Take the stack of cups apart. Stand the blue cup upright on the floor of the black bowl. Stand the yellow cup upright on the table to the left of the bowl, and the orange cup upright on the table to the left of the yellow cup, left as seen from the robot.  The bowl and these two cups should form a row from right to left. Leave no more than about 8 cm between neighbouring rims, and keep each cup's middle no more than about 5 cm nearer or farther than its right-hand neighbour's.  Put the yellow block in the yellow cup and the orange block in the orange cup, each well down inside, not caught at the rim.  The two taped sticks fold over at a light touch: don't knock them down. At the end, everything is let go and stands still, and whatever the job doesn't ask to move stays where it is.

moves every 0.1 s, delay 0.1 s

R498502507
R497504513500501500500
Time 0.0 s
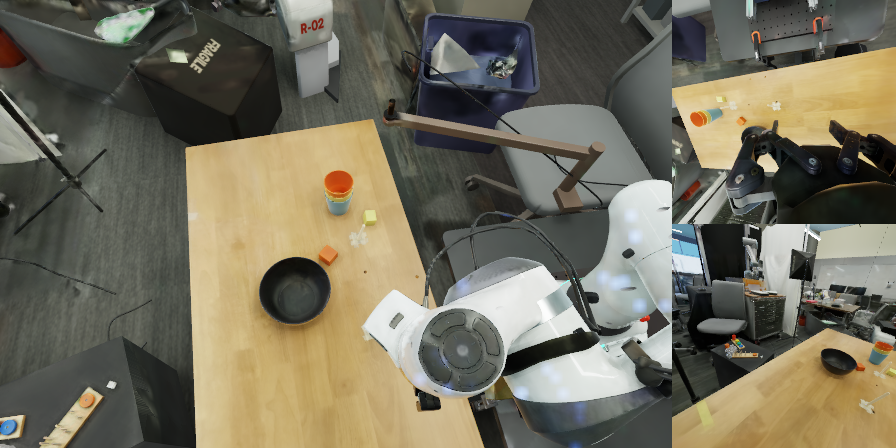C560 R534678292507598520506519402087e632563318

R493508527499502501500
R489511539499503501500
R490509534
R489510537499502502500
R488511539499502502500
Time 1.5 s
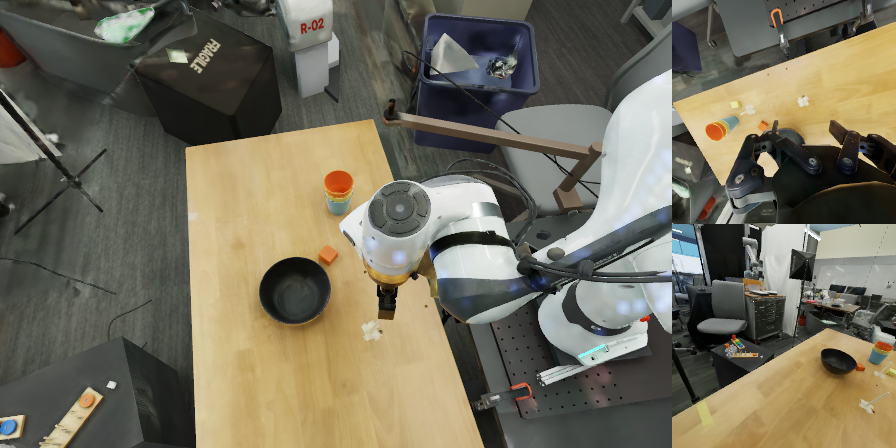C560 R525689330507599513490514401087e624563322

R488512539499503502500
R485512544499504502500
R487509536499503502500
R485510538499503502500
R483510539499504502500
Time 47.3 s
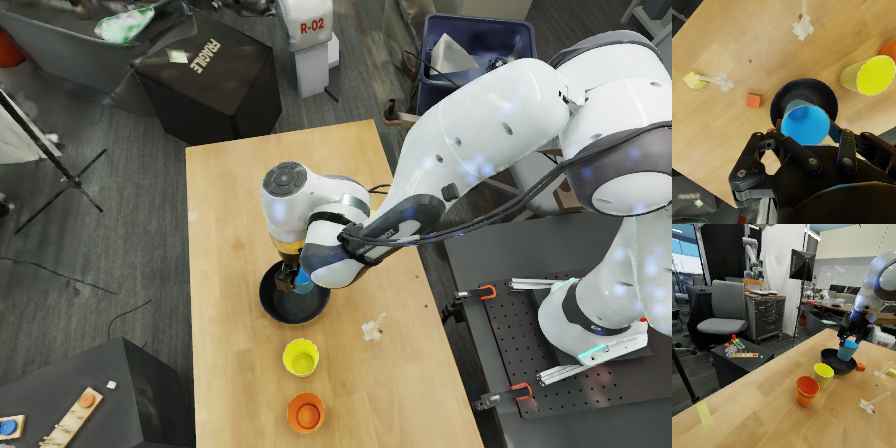C560 R482720347500600499458499409077e577585333

R485533495
R485528496
R486523498
R487519500
R487516501
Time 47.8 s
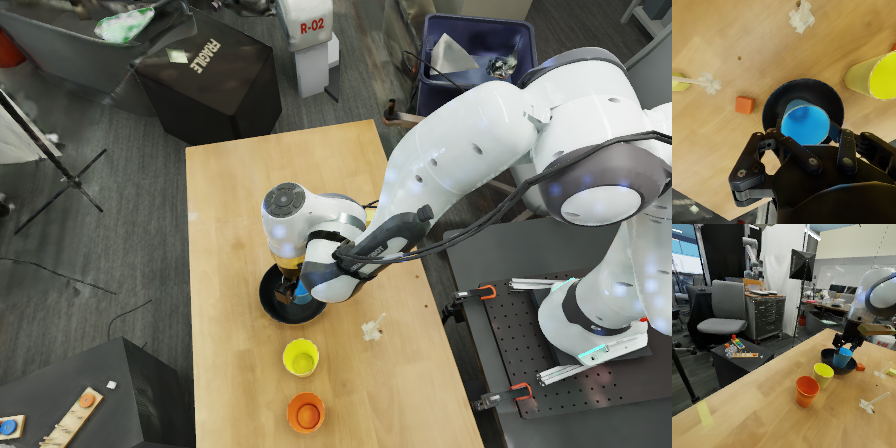C560 R481730345500600499457499409077e572590334

R488514501
R488513501
R489513501
R489513501
R489510502
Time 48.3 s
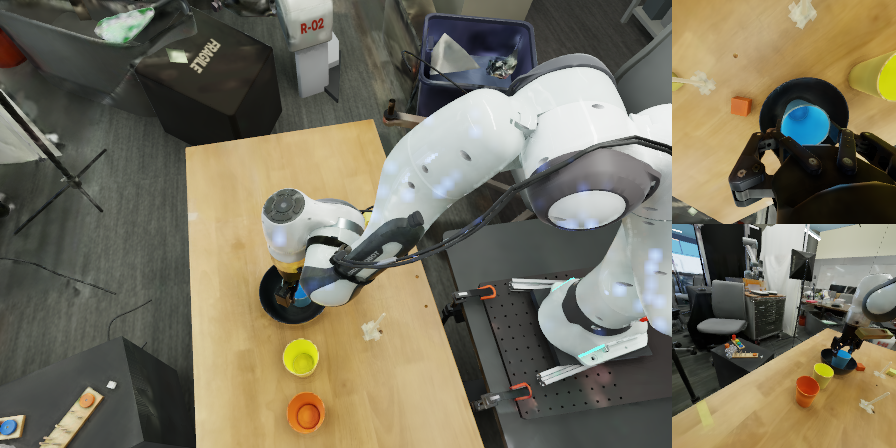C560 R481734345500600499457499410077e570592334

R490508502
R490505502
R490504502
R490504502
R490504502
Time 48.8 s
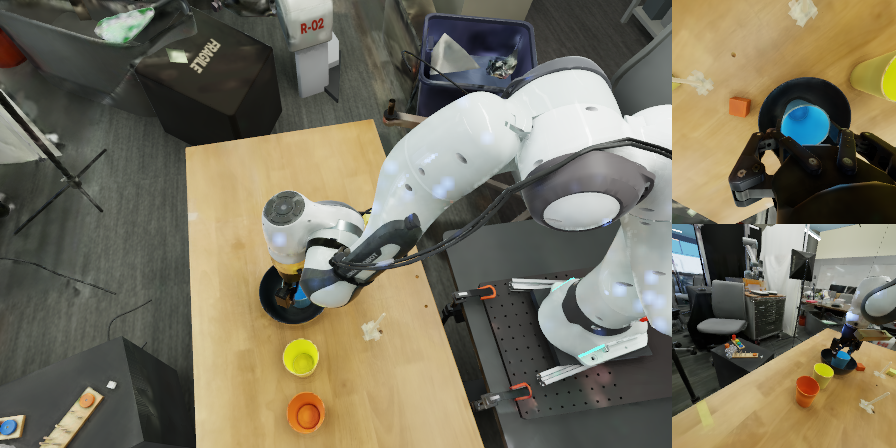C560 R480735345500600499457499410077e569593334

R492504501
R494504501
R497502500
hold
hold
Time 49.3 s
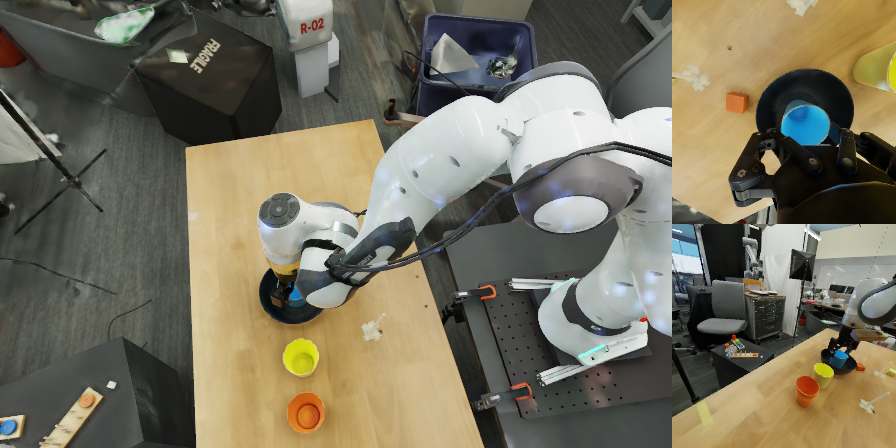C560 R478736345499600500457500410077e567595334

R503499499
R503499499
R503499500
R503499500
R503499500
R503499500
R502499500
R502499500
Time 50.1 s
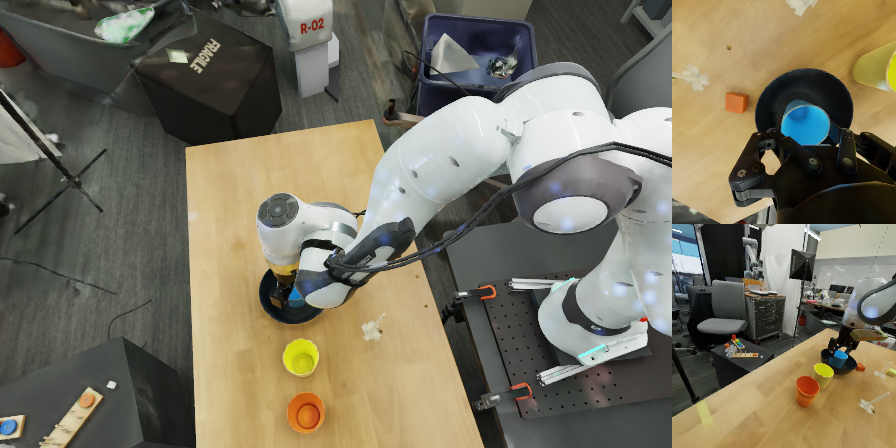C560 R478736345500600500457500410077e567595334

R502499500500500500514
R502499500500500500510
R502499500500500500511
R501498500500500500506
R501491500
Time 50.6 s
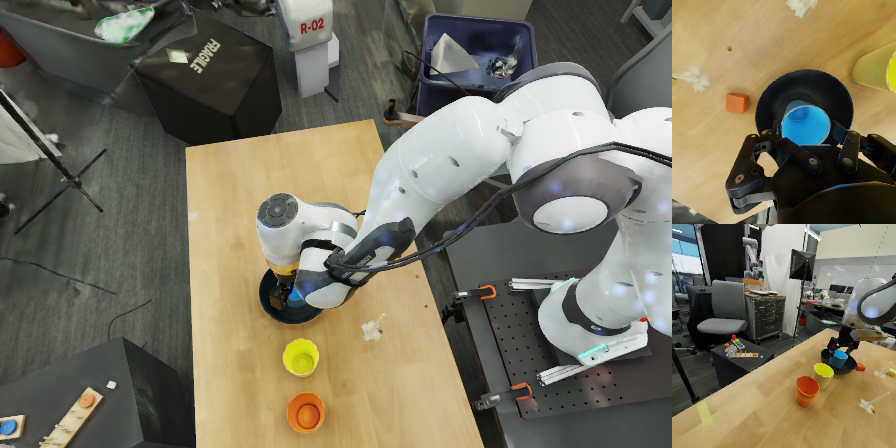C560 R478736345500600500457500410087e567595334

R501485500
R503471503500502500500
R505460505500504500500
R514460515500508500500
R524465524500512500500
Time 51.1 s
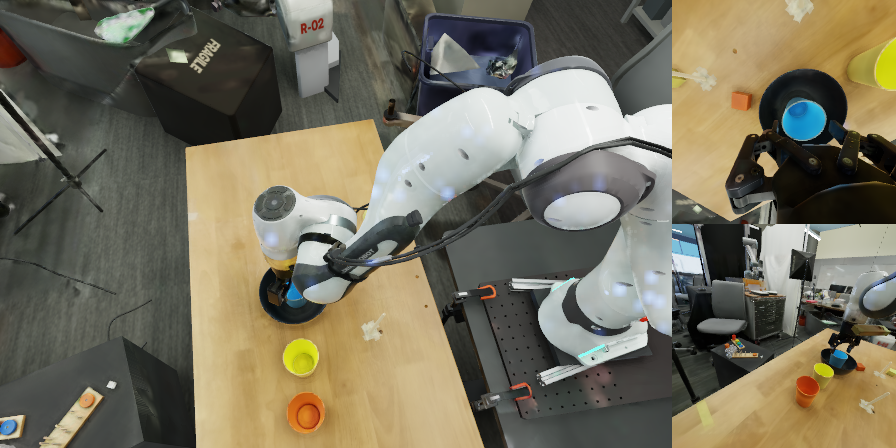C560 R478730346500600500455500411087e570592334

R530473528500513500500
R535482532499516501500
R537488532499517501500
R535491529498517501500
R533493529499519502500
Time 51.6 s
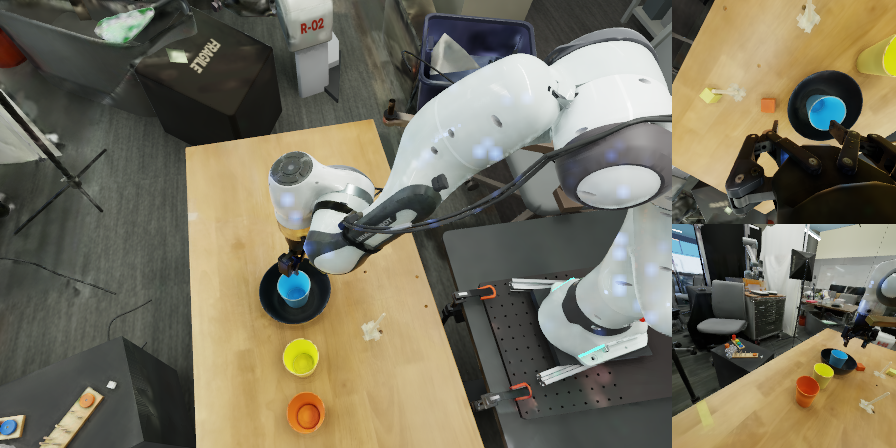C560 R487722359502600501440502420087e577585336

R532495529499520503500
R526496524499518503500
R526498526499519504500
R526499528499520504500
R521500524500518505500
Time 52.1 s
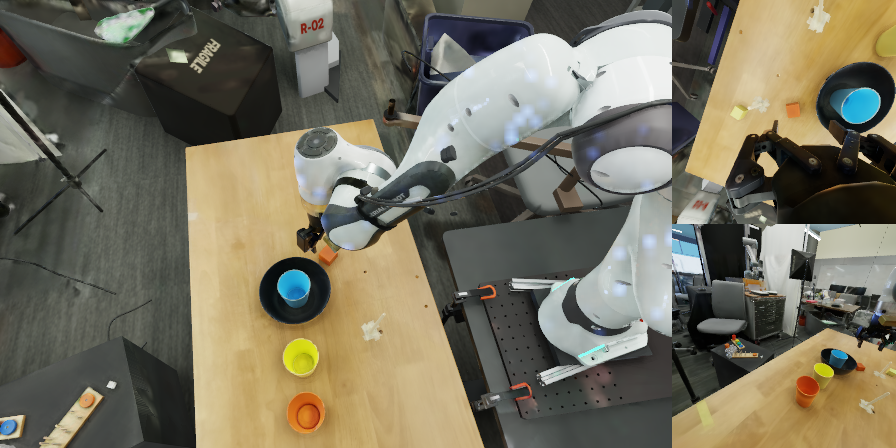C560 R499721370504600500424503435087e582582339

R522501527500519505500
R524502528500520505500
R520502524500517504500
R522503527500518504500
R523505529500519504500
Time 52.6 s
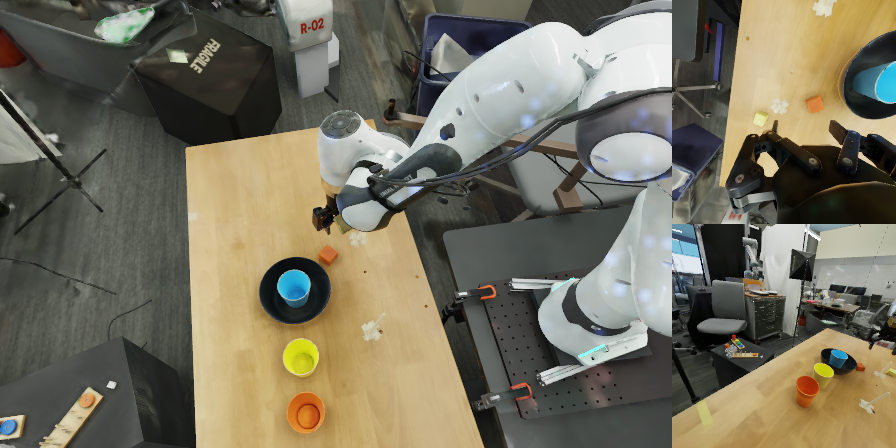C560 R508723381504600500411503454087e585580341

R520505526500518505500
R521508528501518505500
R522511530501519504500
R521512529501518504500
R519517528501517504500
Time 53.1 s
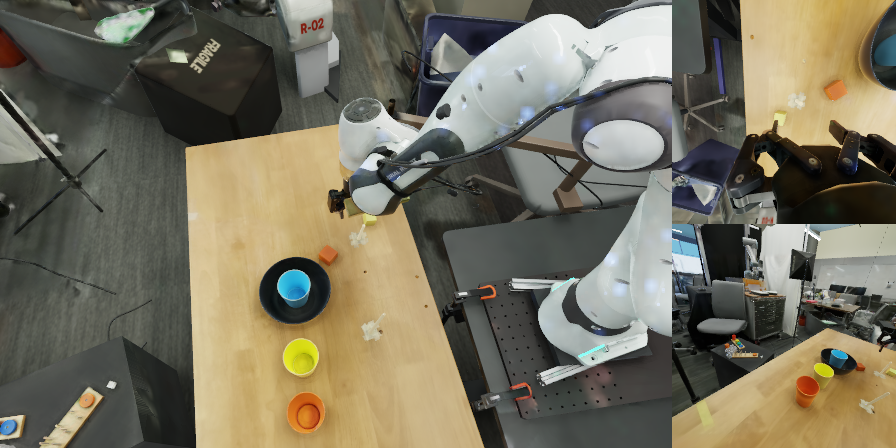C560 R518726392503600499403503474087e586581344

R515521526502515504500
R512523523502513503500
R509522520502511503500
R506519518502509503500
R502514514502506503500
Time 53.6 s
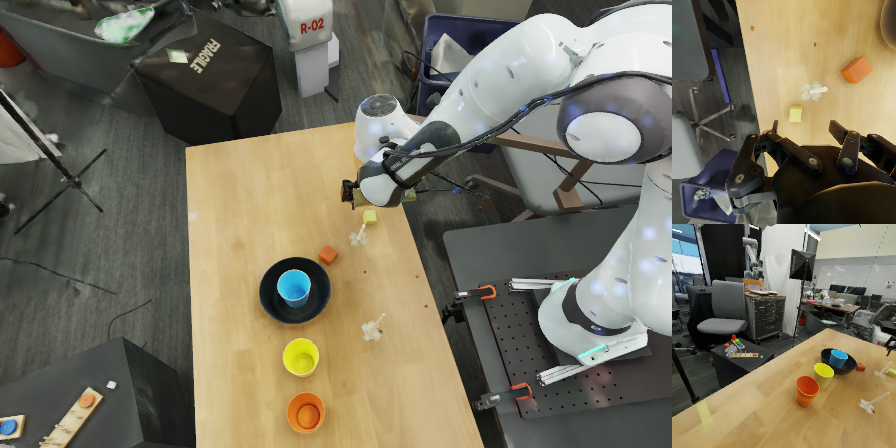C560 R525732399503600498401503490087e585582348

R499513512502505503500
R497512510502505503500
R496513510502505504500
R496513510502505504500
R496514511502504503500
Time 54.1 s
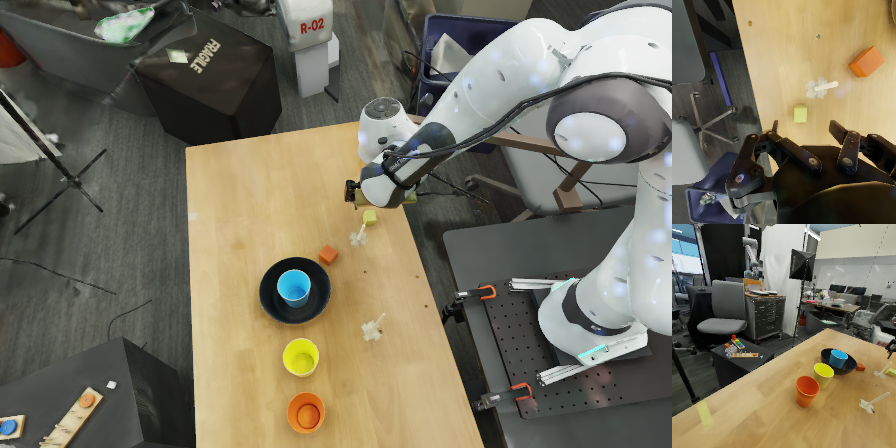C560 R527735400503600498400503494087e584584349

R496514510502504503500
R494512510502504503500
R493509509502503503500
R492507509502503503500
R492505509502502504500
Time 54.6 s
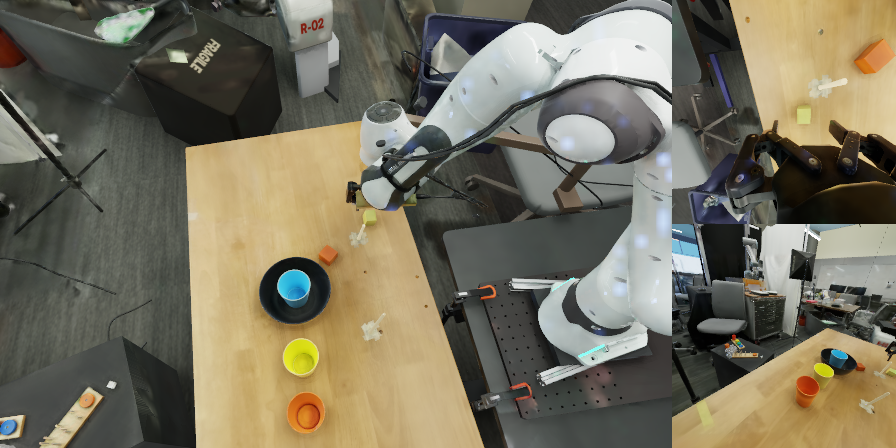C560 R528738401503600498400503497087e582586350

R492504509502502504500
R492504508502502504500
R494504507
R496504504
R498502503
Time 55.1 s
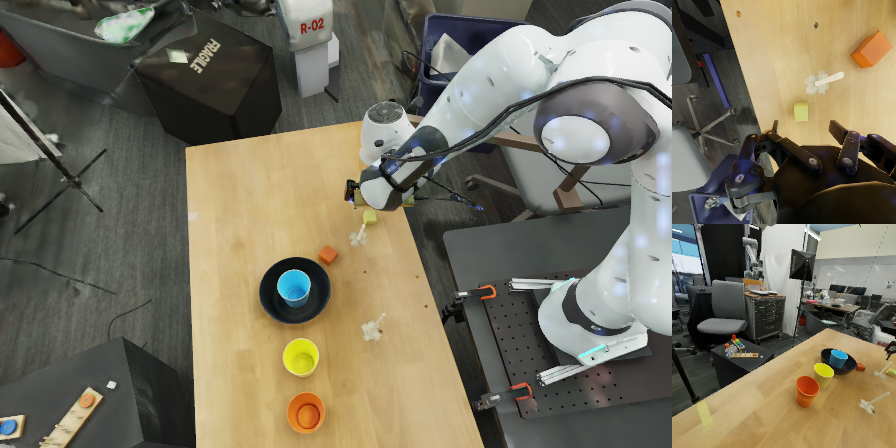C560 R527739403500600500400500500087e582586350

hold
hold
hold
hold
hold
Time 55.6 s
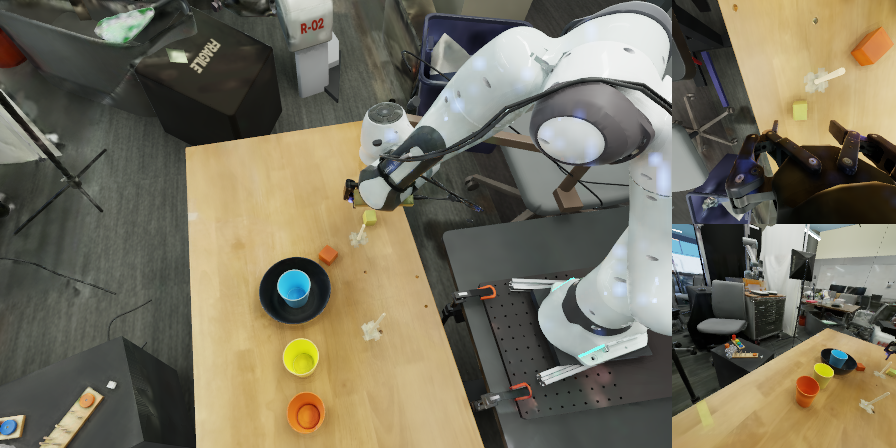C560 R526739404500600500400500499087e581587351

hold
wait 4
R501505496500497499473
R501510493500495499473
R502513492500494499475
R503516494500495500485
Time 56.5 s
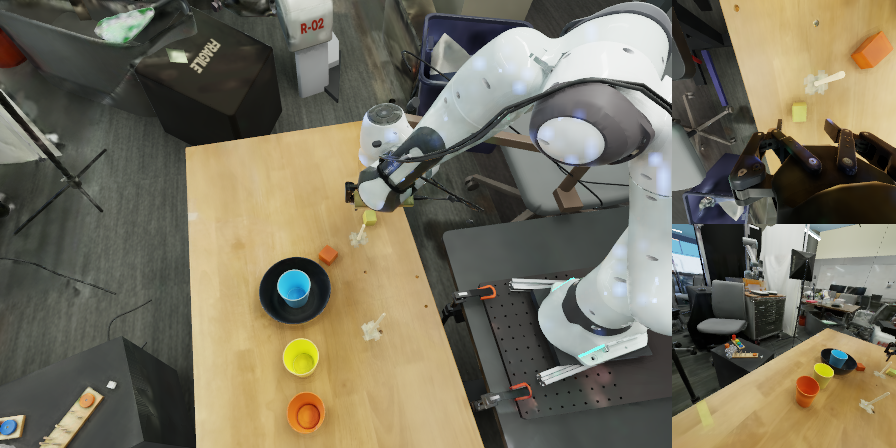C560 R526740402500600500400500496071e581588351

R503516497500497500494
R504515500
R503514500
R501513501
R500513500501499500500
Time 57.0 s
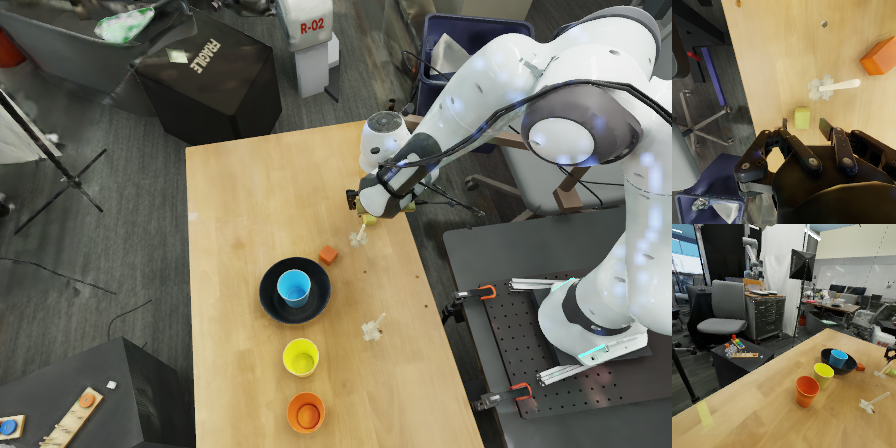C560 R527744401500600499400500493060e579590352

R499510501
R499508501
R499506502
R499504502
R499504502
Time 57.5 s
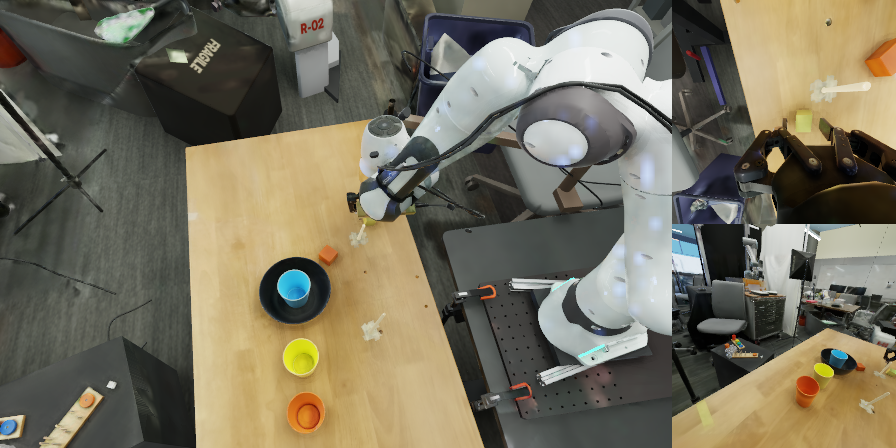C560 R527746401500600500400500492060e578591353

R499504502
R499504502
R499503501
R499502501
hold
hold
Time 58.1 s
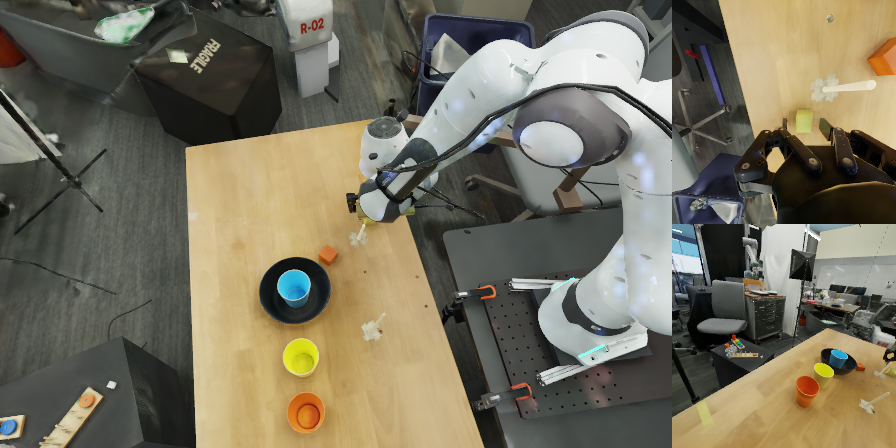C560 R527747401500600500400500492060e578592353

hold
hold
hold
R500499499500500500460
R500499499500500500460
R500499499500500500460
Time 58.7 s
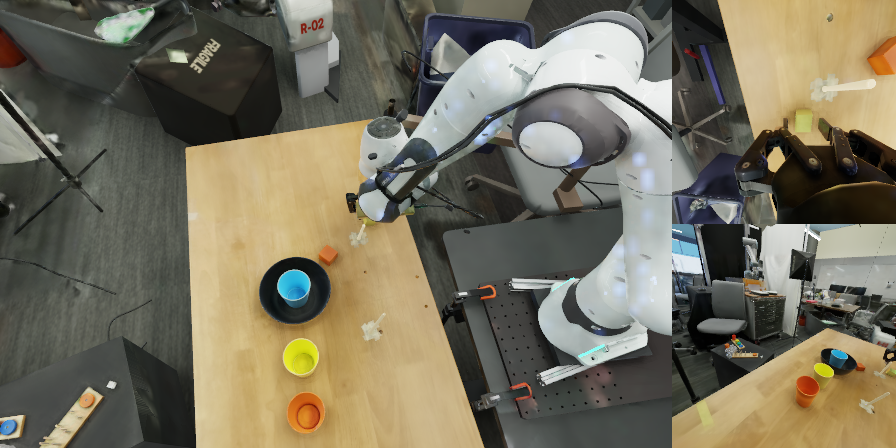C560 R526747401500600500400500492053e578592353

R500499499500500500460
R500499499500500500461
R500499499500500500470
R500491499500500500472
R501483499500500500472
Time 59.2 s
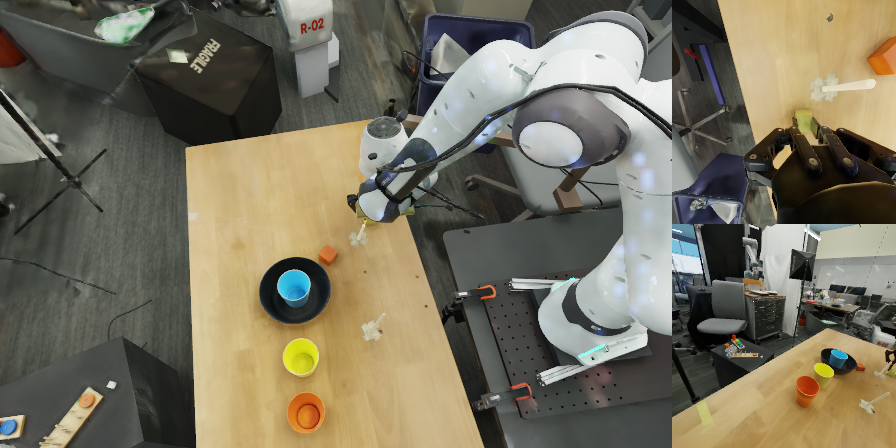C560 R526747401500600500400500492028e578591353

R501467499500500500472
R502452499
R505435497
R509422493
R507420480499496497490
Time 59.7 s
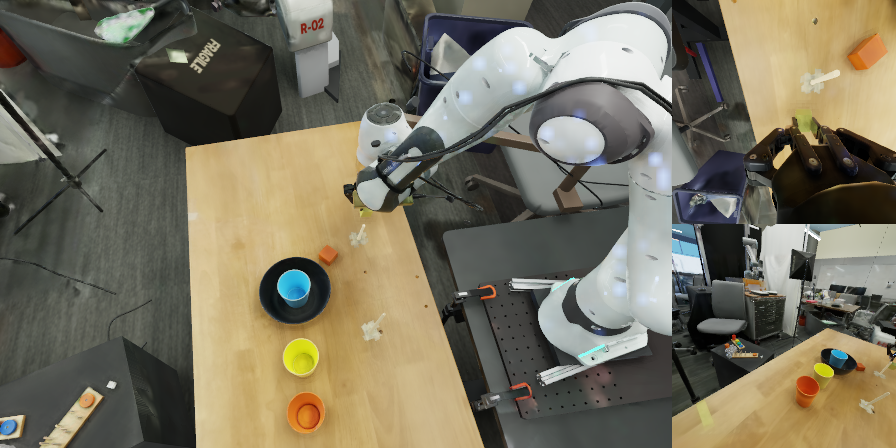C560 R523737404497600501400497491028e582586350

R505423468499492497490
R502443456499489497490
R500462450499488496490
R499477448500487496490
R502487461500491496490
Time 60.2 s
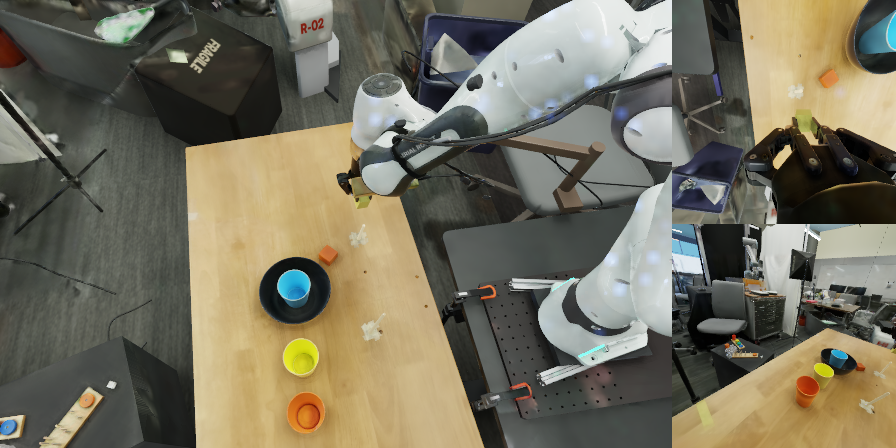C560 R518714393497600500402497478028e594575341

R501491462500490496490
R499492462500488496490
R496491458501485497490
R500491467501488497490
R500492466501487497490
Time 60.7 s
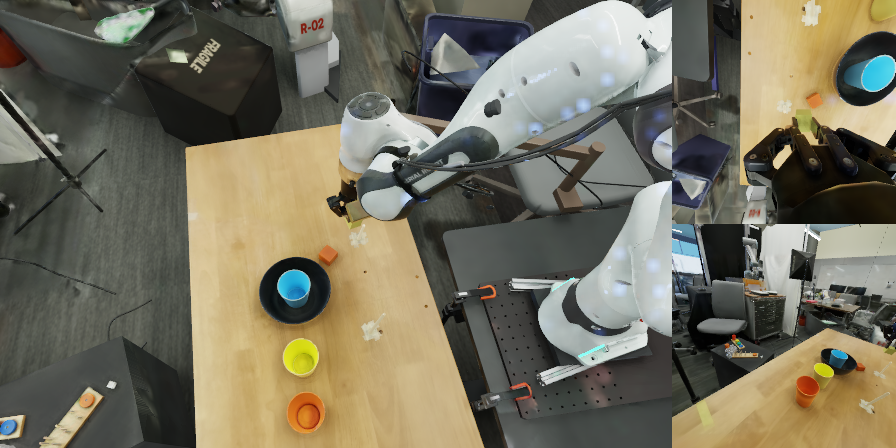C560 R513713379497600499407497463028e595573337

R499492465501485497490
R498493463501483497490
R496494459501482497490
R495495458501480497490
R496495462501482497490
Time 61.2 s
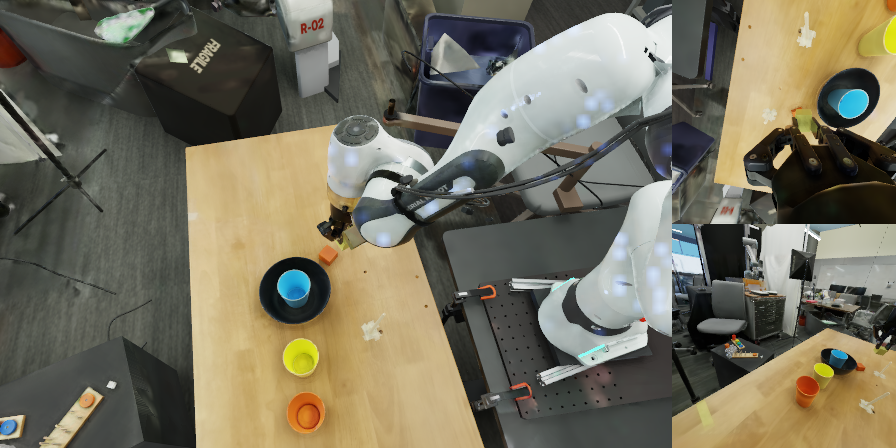C560 R507712364497600499416497446028e595573334

R494496462501481497490
R492497462502480497490
R492497466502481497490
R490499465502481497490
R488501465502481497490
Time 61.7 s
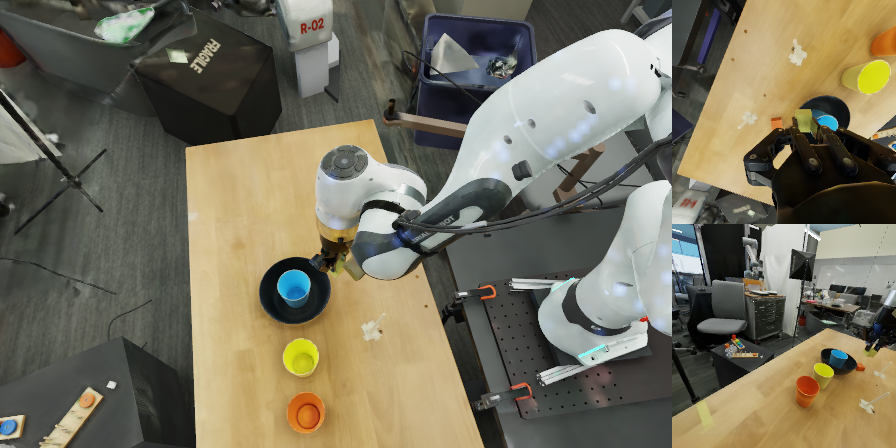C560 R502712348497600498431497428028e593573330

R488503468502482496490
R486506466502482496490
R484507465502481496490
R483508466502481497490
R482509464503482497490
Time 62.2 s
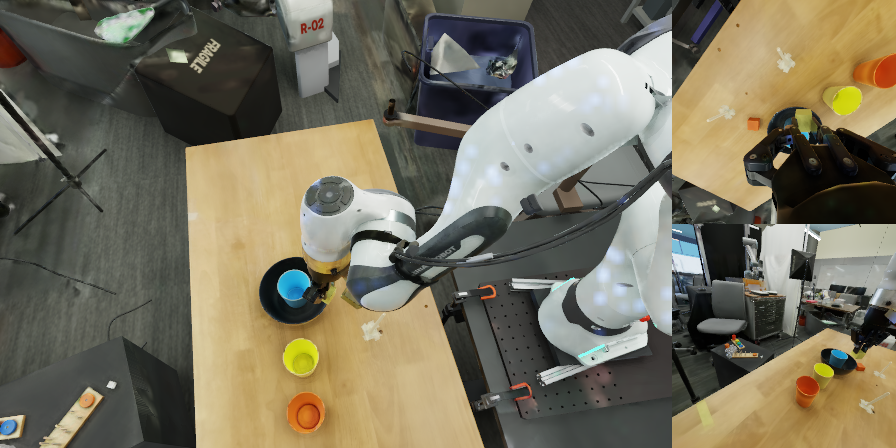C560 R496712333497600498449497414028e590574327

R482510464503482497490
R482511463503482497490
R487509474503487497490
R487511477503488497490
R487511479503489497490
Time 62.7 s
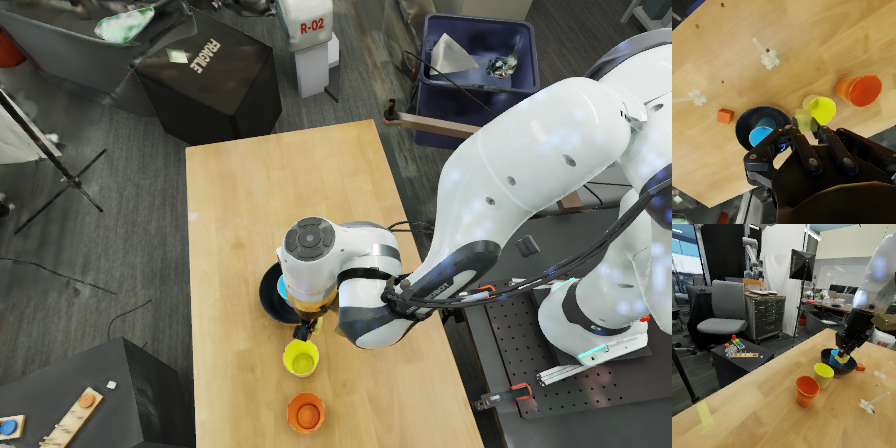C560 R489715317497600498468497405028e585578324

R487511480503489497490
R489510481503491497490
R491509484503492497490
R494507492503494497490
R495507495503495497490
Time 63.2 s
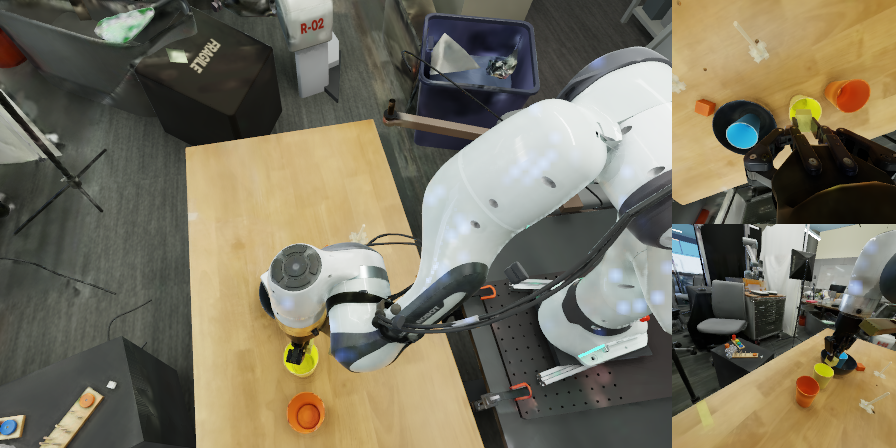C560 R485718308497600497478497402028e580581322

R496508498503496497490
R497508498503496497490
R498508498503496497490
R498508497503496497490
R498508497503496497490
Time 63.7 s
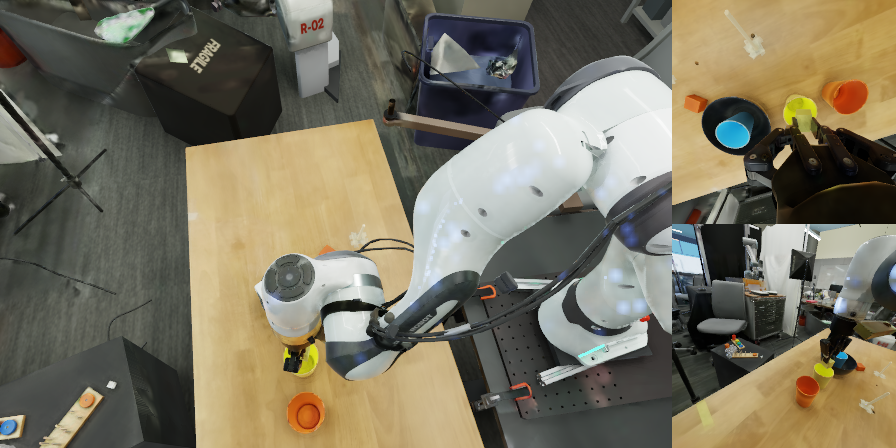C560 R484720306498600497482496402028e577583322

R498507498504497497490
R499505501504497498490
R500503503504498498490
R500502504503499498490
R500501505503499498490
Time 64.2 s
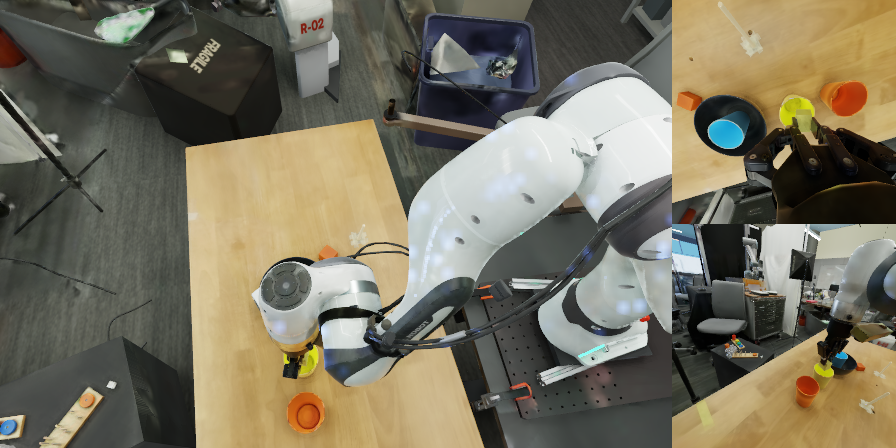C560 R483722304498600497485497401028e576585321

R500501505503499498490
R501501505503500498490
R501501504
R500501502
hold
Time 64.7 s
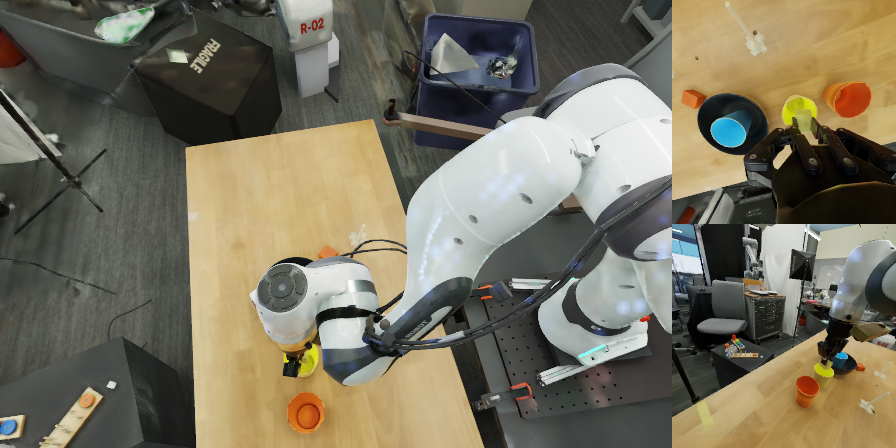C560 R483722305500600499486499401028e575585321

hold
hold
hold
hold
hold
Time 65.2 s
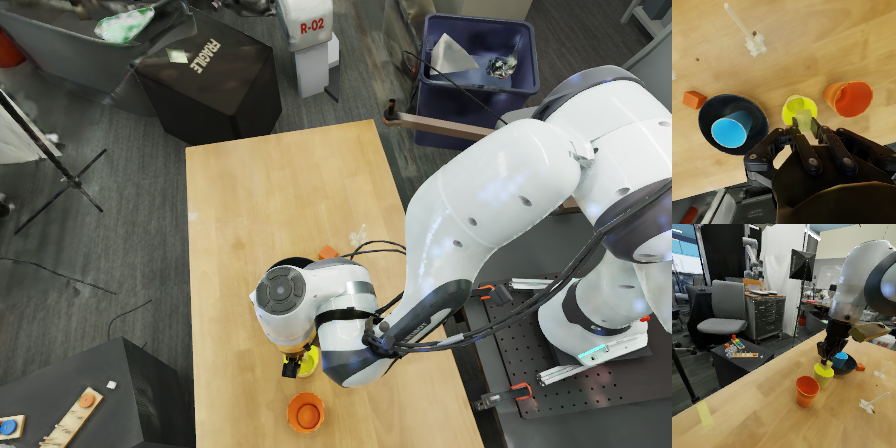C560 R483723305500600500485500401028e575586321

R501509500
R502519500
R501527499
R499531499
R496529498
R494525498
R493520498499500503490
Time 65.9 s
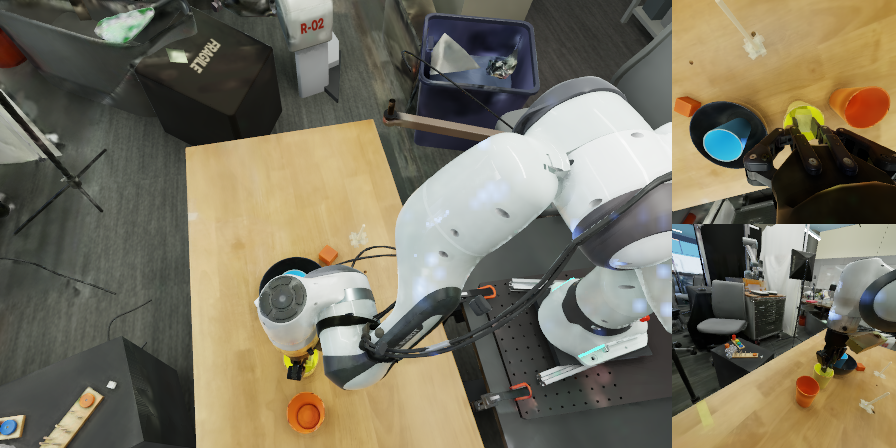C560 R485731305503600501485501401028e571589321

R493515498499500503490
R493512498499500503490
R493511498499500503490
R494511498499500503490
R494511498499500504490
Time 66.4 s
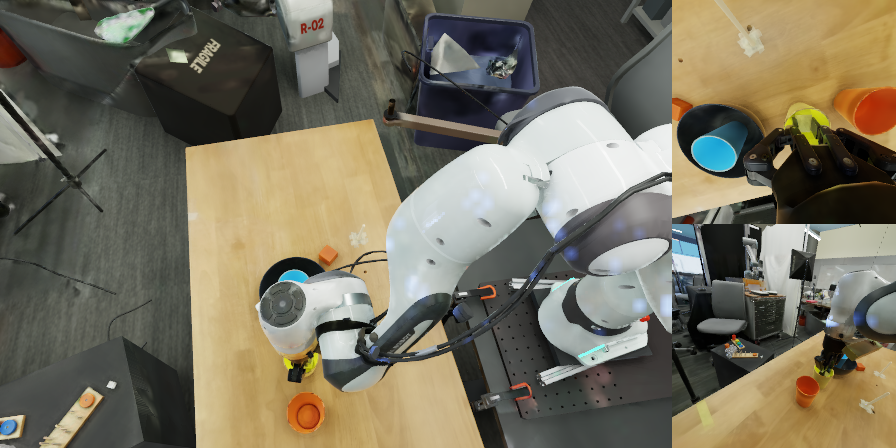C560 R485736305503600500485501401028e569592320

R494510498499500504490
R495507498499500503490
R495504499499500503490
R494502499499500503490
R495501499499500503490
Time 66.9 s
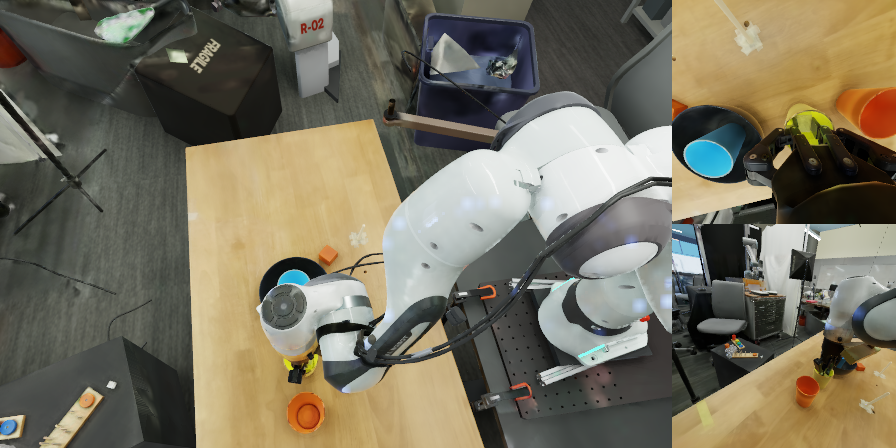C560 R485739305503600500485501401028e567594320

R495501498499500503490
R496501498499500503490
R497501499
hold
hold
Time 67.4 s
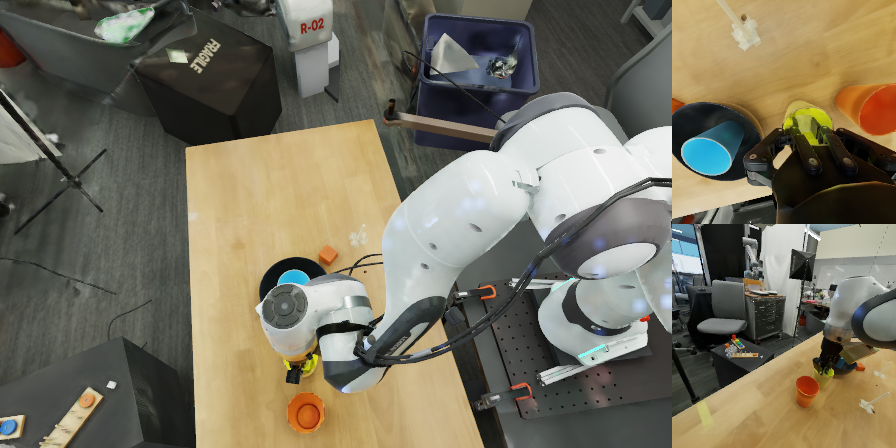C560 R483739305501600500485500401028e567594320

hold
R502500500
R502499500
R502499500
R502499500
R502499500
hold
R501498501
R500498501
R500498501
R500498501500500500514
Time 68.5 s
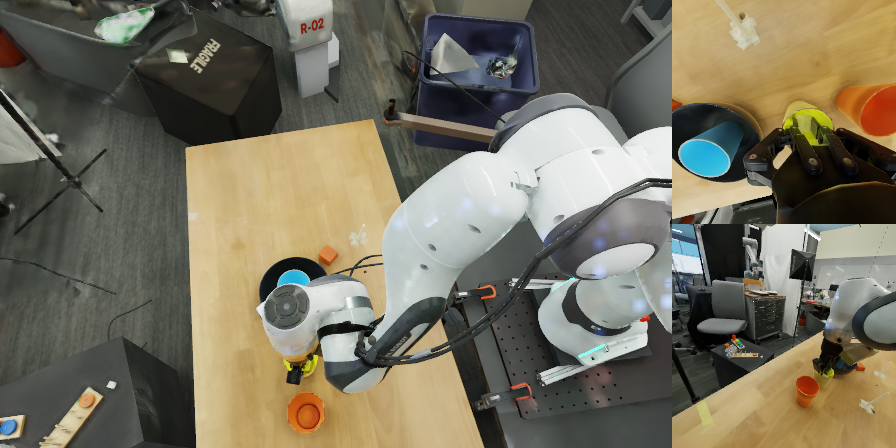C560 R483740305500600500485500401028e567594320

R500498500
R500498500
R500498500500500500496
R501498500500500500490
R501498500500500500490
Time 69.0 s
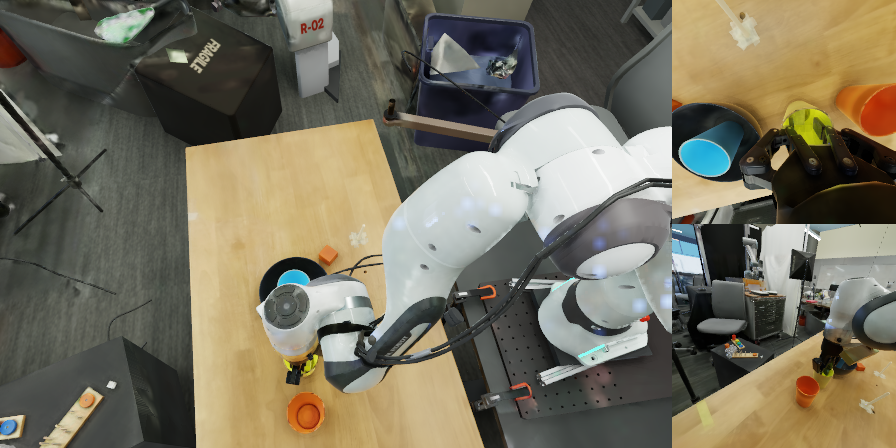C560 R483740305500600500485500401036e567594320

hold
hold
hold
hold
hold
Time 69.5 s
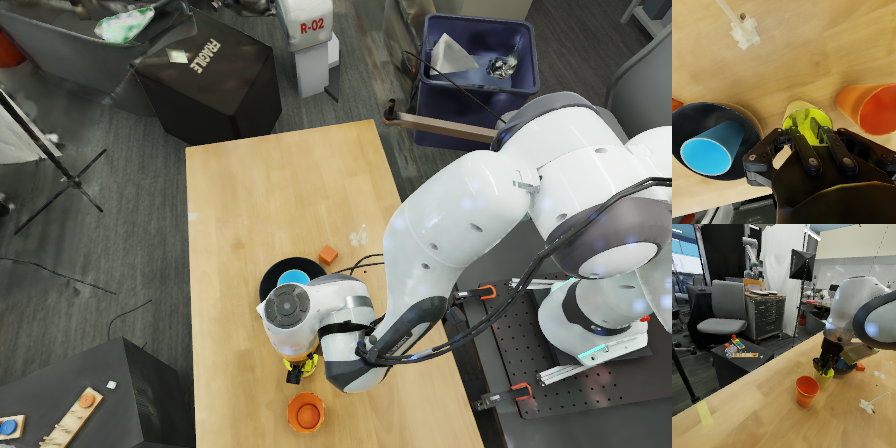C560 R483739305500600500485500401030e568594320

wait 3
R500492500
R500484500
R500469501500498500500
R502456503
R508457516500493498500
R513462528500488497500
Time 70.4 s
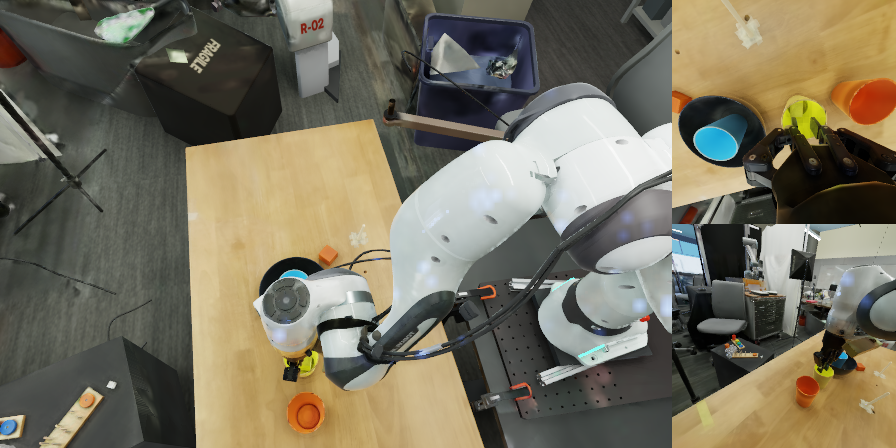C560 R482731306498600500486500401030e571590321

R516470538500485497500
R514482530499488497500
R514489531499486498500
R514493532499483498500
R514495535499481498500
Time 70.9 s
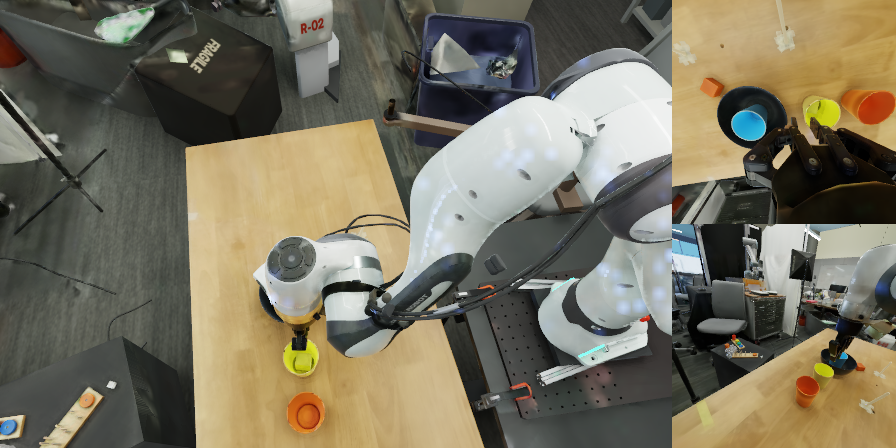C560 R485722318498600501500501400030e578583326

R513496541499479498500
R512497543499478498500
R511498538499480499500
R510500538499479499500
R510501538499478499500
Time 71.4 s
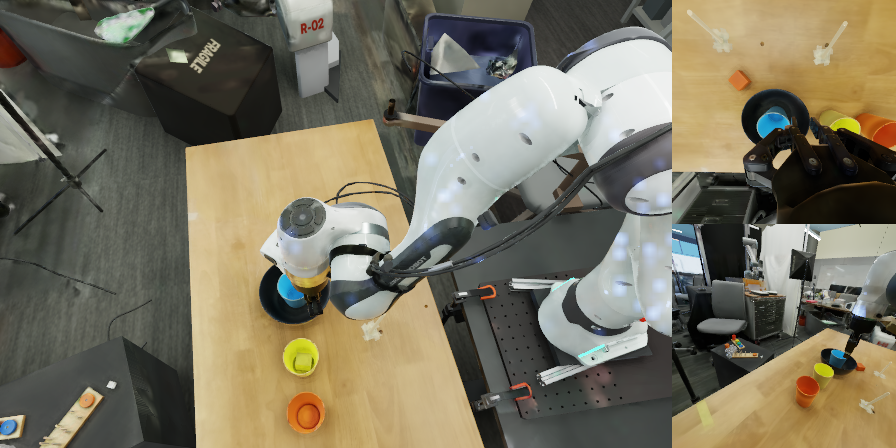C560 R489721335500600501523501403030e581581332

R508502533499480499500
R507504535499479500500
R507506538500478500500
R506507534500480500500
R505510536500480501500
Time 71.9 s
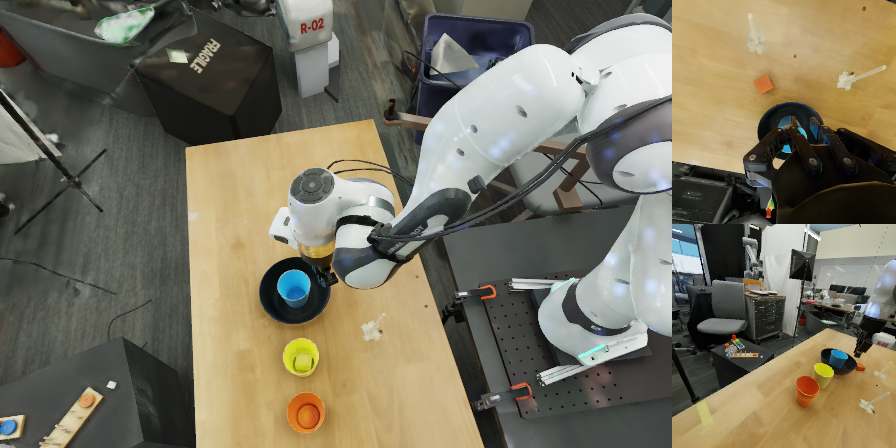C560 R494723349501600500546500411030e582581338

R503514537499479501500
R502517537499479501500
R500524536499480501500
R498527532499482501500
R495528527498484502500
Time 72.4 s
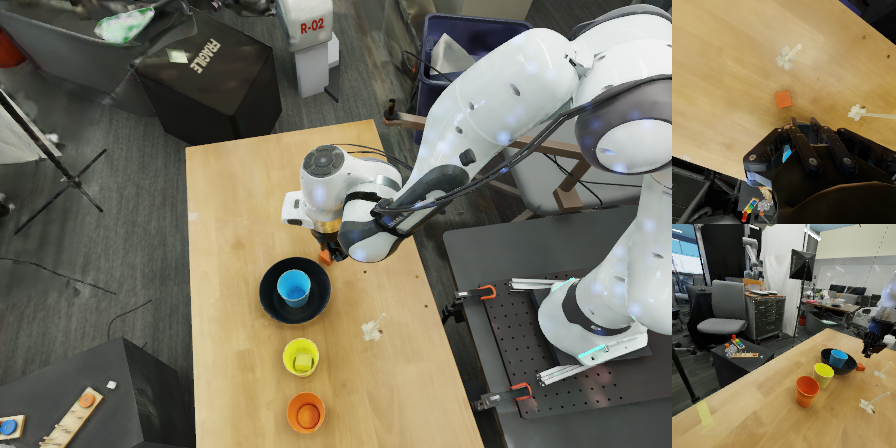C560 R499726364502600501565500424030e583582344

R492526522498487502500
R490522519499489502500
R488521514499491502500
R486519510499492502500
R486518507499494502500
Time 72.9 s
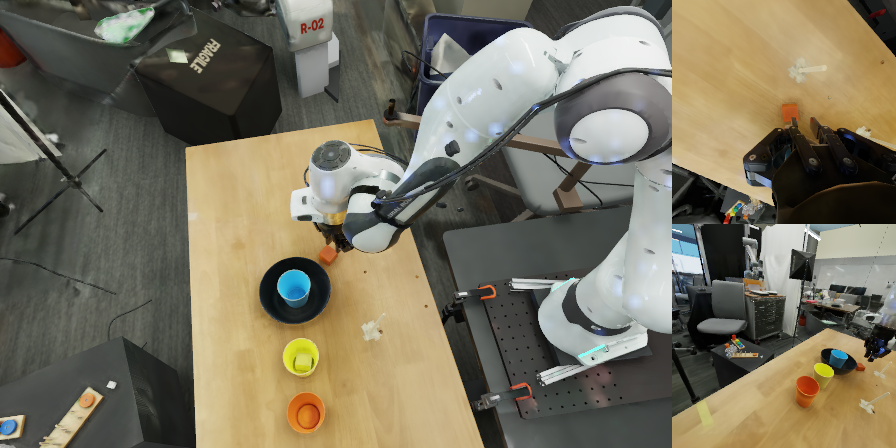C560 R502732371502600501574499432030e582586349

R486518506499494502500
R486517506499495502500
R487517507499495501500
R487517507499495501500
R487514507499496502500
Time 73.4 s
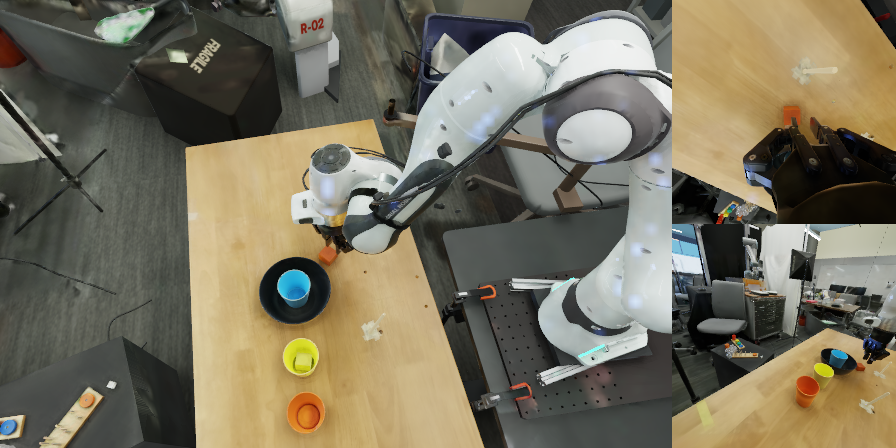C560 R501736372502600500577499436030e580588351

R487512506500497502500
R487509505500497502500
R487508505
R488508505
R488508504
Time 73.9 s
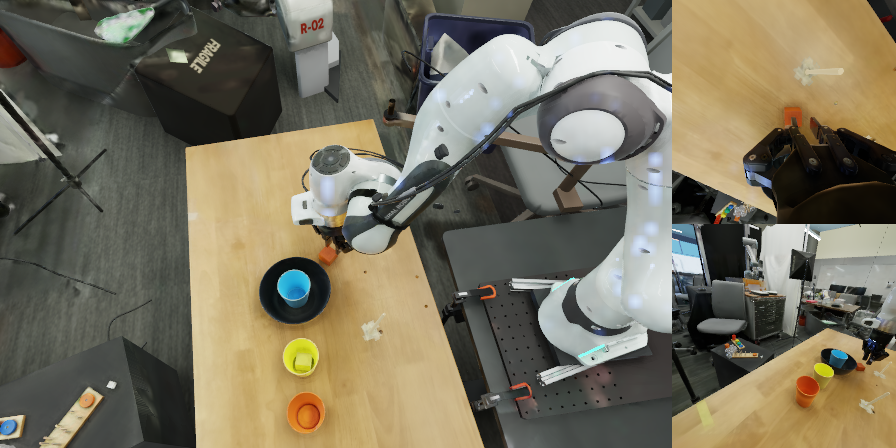C560 R501737373501600500578499437030e579589352

R490508504
R492506503
R495504501
R498501500
hold
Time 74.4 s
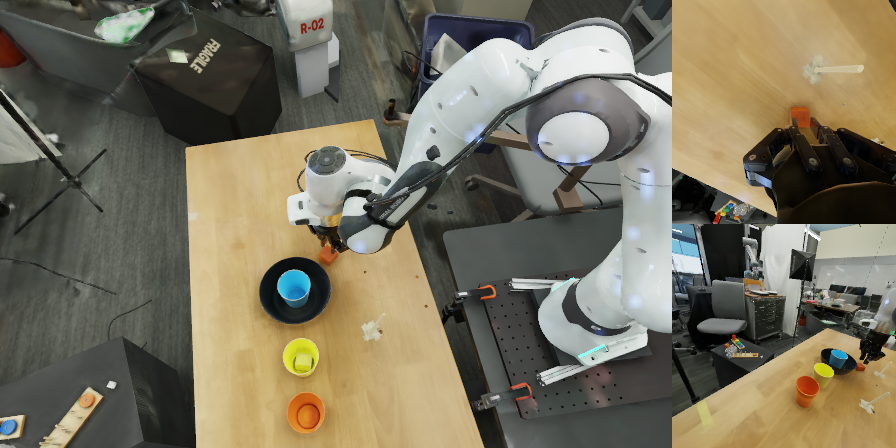C560 R498740374500600500579500438030e578592353

R501497498
R501497499
R502497499
R502498500
R502498500
R502498500
R502498500
R502498500
R501504499500501500530
